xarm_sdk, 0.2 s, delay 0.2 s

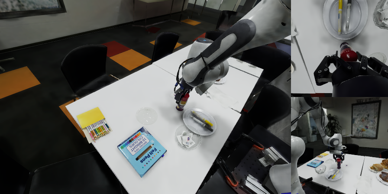R 525 19 74, 0 0 -100, -13 99 0, 75. Camera 248 528 607, 54 -46 -71, -58 -81 8
arm.set_servo_cartesian([525.3, 19.3, 73.6, -179.8, 0.0, -172.5])
arm.set_gripper_position(726)

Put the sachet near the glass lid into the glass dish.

arm.set_servo_cartesian([521.5, 19.9, 78.2, -179.9, -0.2, -172.5])
arm.set_gripper_position(723)
